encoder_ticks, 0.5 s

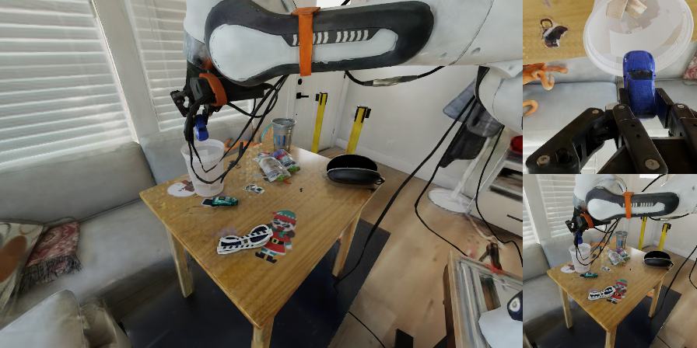R joints 21 36 -9 -56 -12 118 38, 818 168 210, 50 -15 -86, 31 95 2, 30. Camera 384 514 376, 48 -70 -52, -82 -57 1
2290,2453,1948,1406,1907,3391,2482,30

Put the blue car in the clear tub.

2298,2463,1938,1418,1899,3390,2481,0
